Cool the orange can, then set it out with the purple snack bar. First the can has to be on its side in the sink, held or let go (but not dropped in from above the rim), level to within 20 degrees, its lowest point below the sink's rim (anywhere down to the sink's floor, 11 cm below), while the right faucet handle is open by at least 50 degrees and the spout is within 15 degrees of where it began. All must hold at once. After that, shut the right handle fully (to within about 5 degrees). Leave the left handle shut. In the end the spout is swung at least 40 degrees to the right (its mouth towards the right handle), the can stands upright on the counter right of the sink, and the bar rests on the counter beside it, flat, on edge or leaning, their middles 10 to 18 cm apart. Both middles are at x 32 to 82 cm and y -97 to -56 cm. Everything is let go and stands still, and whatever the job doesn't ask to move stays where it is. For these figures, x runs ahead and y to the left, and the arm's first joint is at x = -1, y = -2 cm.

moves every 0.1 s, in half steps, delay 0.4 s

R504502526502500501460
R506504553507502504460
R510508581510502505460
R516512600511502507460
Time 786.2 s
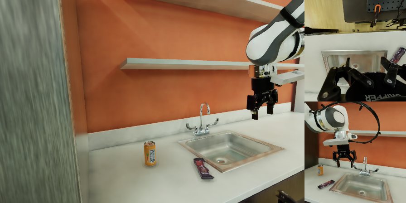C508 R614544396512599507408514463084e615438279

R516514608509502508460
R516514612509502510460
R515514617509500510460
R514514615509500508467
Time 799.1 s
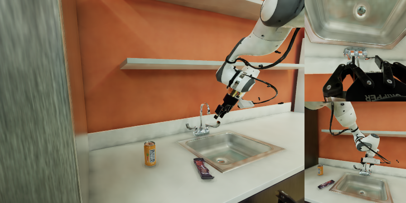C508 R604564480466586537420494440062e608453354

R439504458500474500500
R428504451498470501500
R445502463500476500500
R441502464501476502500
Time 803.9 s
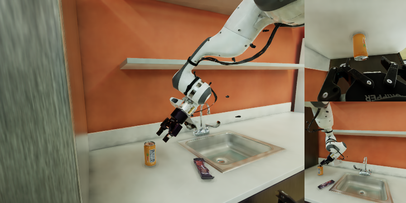C508 R507571417431569478529498404085e594451350

R495506512
R497502505
hold
R503494497
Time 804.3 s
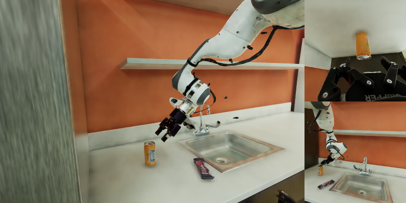C508 R505572419429568479528499404085e593452351

R503494495
R505494494
R505496494
R505496496
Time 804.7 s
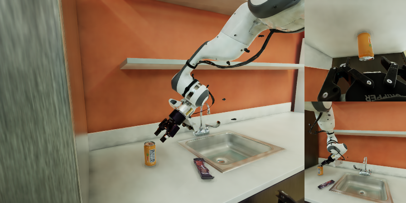C508 R504573421429567479528500404085e593454353

R505496496
R505496496
R503496495
R503498495
R503500495
R503502495
R503502495
R501502498
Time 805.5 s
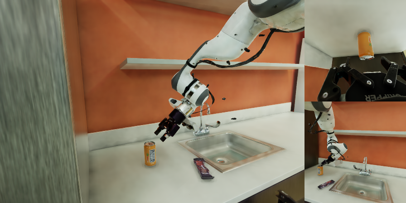C508 R504572421429567479528500404085e593453353

hold
hold
hold
hold
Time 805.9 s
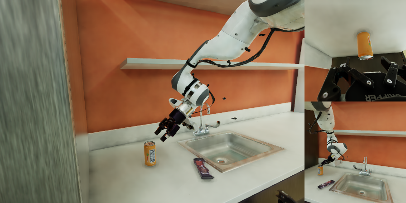C508 R504572420429567479528500404085e593453353

R501512491
R503524482
R487542477
R470552478
R467546487
R460546493
R460544500
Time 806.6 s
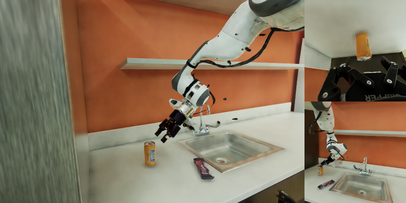C508 R505573418429567478528498404085e593453353

R461542503
R462540507
R466532512505502503500
R469528516506502505500
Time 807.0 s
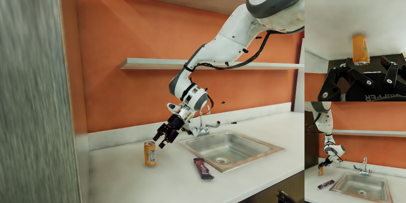C508 R502578414430568478528498404085e591454353

R470524518506502505500
R470524518504502505500
R468524518
R465526517
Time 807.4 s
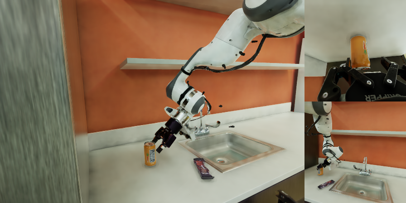C508 R499582412430568478528497404085e589456355

R470524518
R474520518
R479516519
R481512520
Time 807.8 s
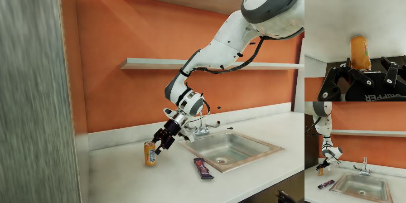C508 R497584412430568478528498404085e589457356

R481512520
R484512515
R489510512
R494506506
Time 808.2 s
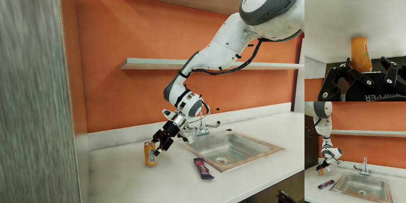C508 R496585412430568478528498404085e588458357

R499500504
R501496502
R504494499
R503494497
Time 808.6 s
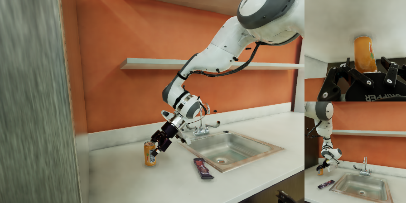C508 R494587414429567479527500404085e588460359

R503496497
R503496495
R503498495
R503498495
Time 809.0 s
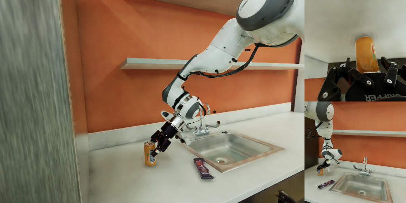C508 R493587415428567480527500404085e588461360

R505498496
R505498496
R505498496
R505498496
R505498494
R505498494
R503498495
R503498497
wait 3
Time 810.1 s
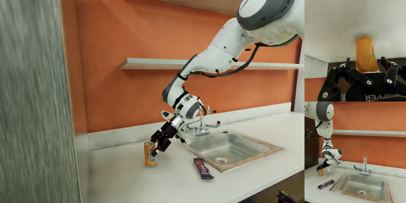C508 R493586414428567480527500404085e588461360

hold
R498500501500500500460
R498500501500500500460
R498500501500500500460
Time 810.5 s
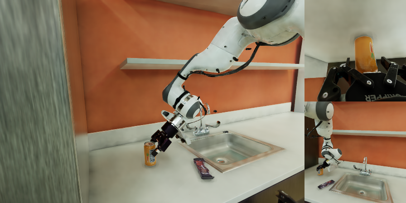C508 R494586414429567480527500404085e588460359

R498500501500500500460
R498500501500500500460
R498500501500500500460
R498500501500500500460
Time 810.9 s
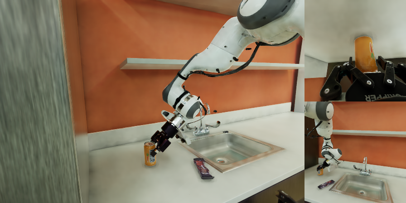C508 R494586414429567480527500404067e588460359

R498500501500500500460
hold
hold
hold
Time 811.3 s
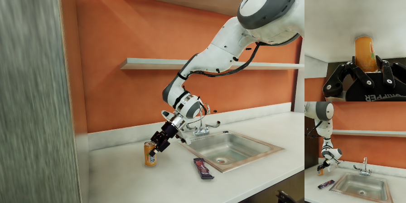C508 R494586414429567480527500404057e588460359

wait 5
R506474505499500496490
R514448506500502494490
R540414513500504485490
R563388516499506477490
R589404517499506469490
R605430514498508465490
R610462510497510463490
R609490508497510463490
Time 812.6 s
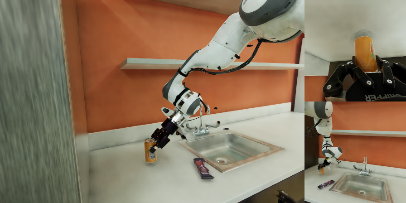C508 R495581416430569481526500403057e589457356

R608504511495510464490
R607508513496510466490
R576504508496508474490
R576502508496508474490
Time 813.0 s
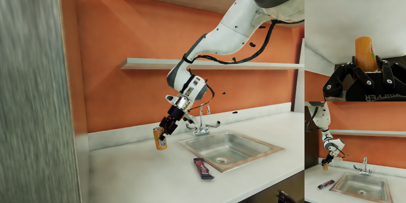C508 R508571421441579485522498402057e591449347

R578502510498510471490
R592504514498510467490
R572500509499508475490
R576500510498508473490
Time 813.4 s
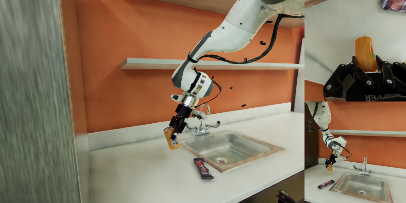C508 R522573424453587487517494402057e592447344

R581502513498510471490
R593504517498510467490
R572500511497508476490
R574498515496508474490
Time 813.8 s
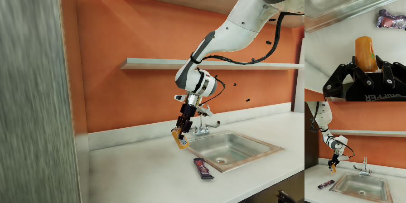C508 R533574427464592489512493401057e592447343

R579498518498510471490
R591500524498510467490
R569498521499508475490
R570498523498510473490
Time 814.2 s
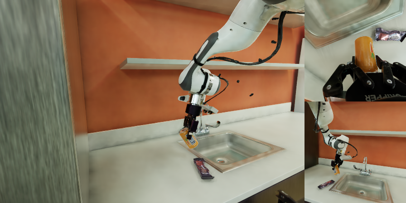C508 R544576430475596490507491401057e593447343

R577500527498510471490
R589502531498512467490
R567502528498508473490
R570508531498510473490
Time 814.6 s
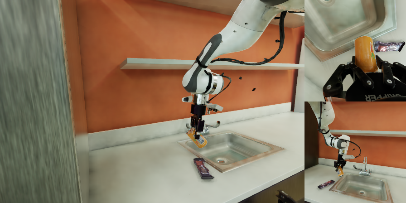C508 R556577432487599491502491400057e593447343

R575512533499510469490
R589514538498510465490
R569512533498508473490
R571514535498510473490
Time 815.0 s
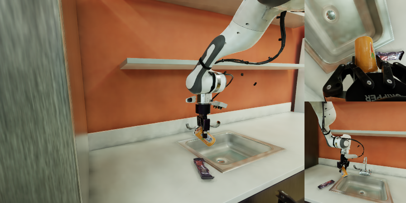C508 R567577435499600491497491400057e593447344

R578516537499510469490
R589516540499512463490
R594528540498512461490
R593540543500512460490
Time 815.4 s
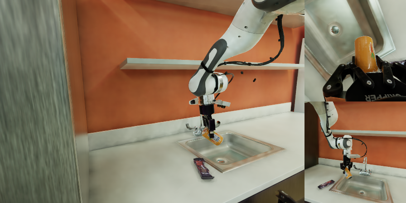C508 R578578438511599491492492401057e593448346

R588546542501512462490
R581560540499512463490
R574568538499512463490
R561564534500510465490
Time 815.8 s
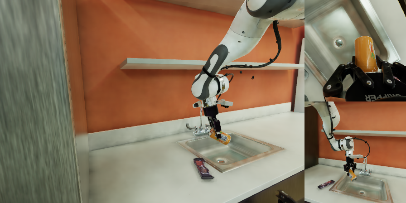C508 R590580441525596490487493401057e592451349

R550568533500508466490
R540564529499508471490
R535558527501506475490
R533550525501506477490
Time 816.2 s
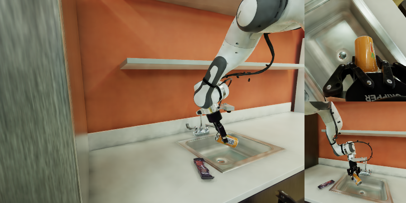C508 R601588444539591488481496402057e589457356

R530536524500504481490
R526528523501504483490
R523522520501504483490
R522520518501504483490
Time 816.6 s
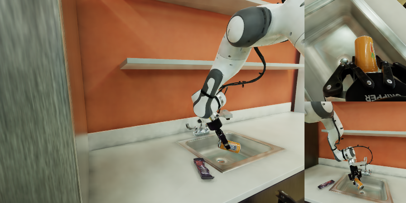C508 R605598445547587487477497403057e586464362

R522520516500502485490
R521520514500502485490
R521520514500502485490
R521518514500502485490
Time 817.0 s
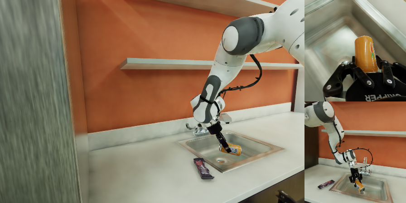C508 R608602447551585486476499403057e584469365

R519512515500502487490
R517508514500502487490
R514502512501502489490
R514500512501502489490
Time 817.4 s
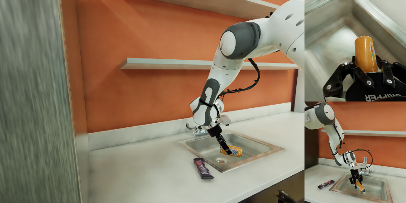C508 R609605447553583485475499403057e583471367

R514500510501500489490
R516500510501500491490
R511502509500500492490
R508504506
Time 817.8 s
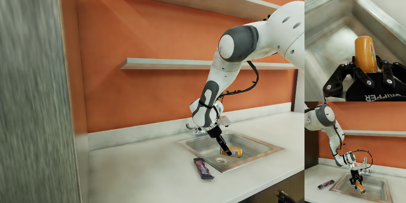C508 R609607447554583485475499403057e582473368

R504502505
hold
hold
hold
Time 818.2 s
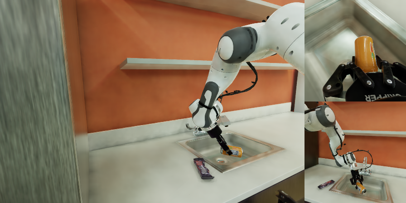C508 R611606448557581485475501403057e582474368

hold
hold
R506476498505504509490
R511452503510506518490
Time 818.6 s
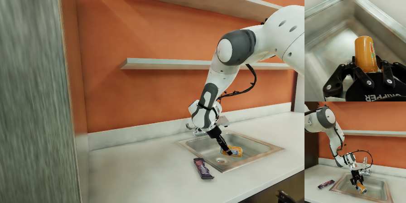C508 R611607449558580485474501403057e582475369

R519414507518510530490
R523386506524514543490
R529370499524514551490
R532366494525512555490
R536382495528512556490
R539400498528510556490
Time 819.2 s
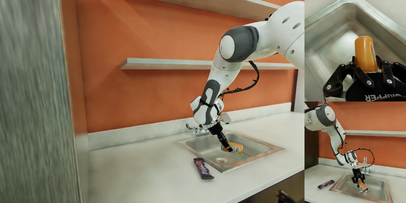C508 R613601452555583488471505404057e585471367

R547426504528510552490
R554446513528508550490
R541466510524506539490
R545478518523504535490
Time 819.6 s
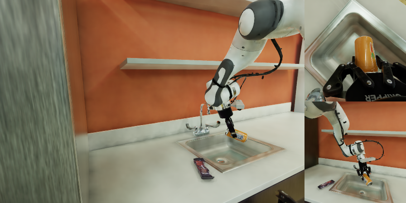C508 R621582456534594495461509408057e596458359

R549486525523504535490
R546488528523504533490
R561488536525506534490
R572488545527508534490
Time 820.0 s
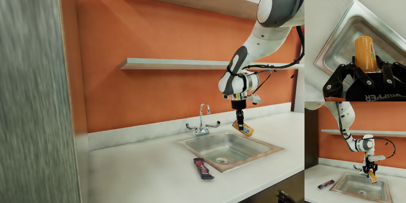C508 R631575458514599503453509412057e606453353

R570490550526508530490
R578492556526508530490
R581496561528508531490
R575496561526508530490
